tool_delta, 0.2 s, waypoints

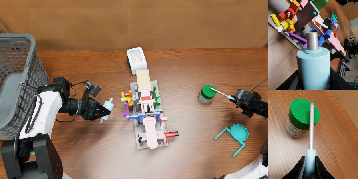R 440 767 367, -48 60 64, 48 -43 76, 13. L -123 686 280, 83 55 8, 49 -65 -58, 38. Camera 866, -1 88 48, 100 1 0

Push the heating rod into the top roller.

R544509506497509479487 L500500500500500500490
